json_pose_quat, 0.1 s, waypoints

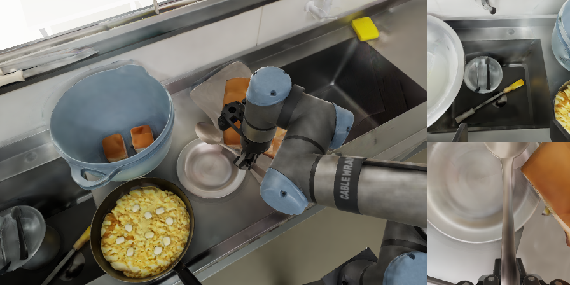R 408 -246 121, 0 0 -100, 31 -95 0, 19. L 379 407 432, 47 -1 -88, -1 -100 1, 88. Camera 152 5 798, 46 -24 -86, -47 -88 0
{"right": {"position": [0.408, -0.246, 0.121], "rotation": [0.000, -0.987, -0.159, 0.002], "gripper": 0.019}, "left": {"position": [0.379, 0.407, 0.432], "rotation": [0.006, 0.970, -0.003, 0.245], "gripper": 0.088}}

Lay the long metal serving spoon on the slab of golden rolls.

{"right": {"position": [0.435, -0.260, 0.130], "rotation": [0.000, -0.987, -0.160, 0.003], "gripper": 0.000}}
